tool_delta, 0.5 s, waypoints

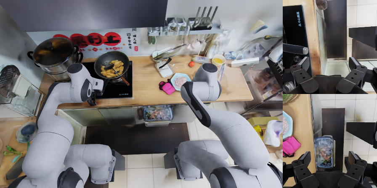R 305 883 430, -2 100 0, 3 0 -100, 77. L -310 854 424, 0 100 3, -3 3 -100, 82. Camera 1531, -2 88 47, 100 2 0

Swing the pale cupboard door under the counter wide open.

R512495650493478500479 L560374531494510548485
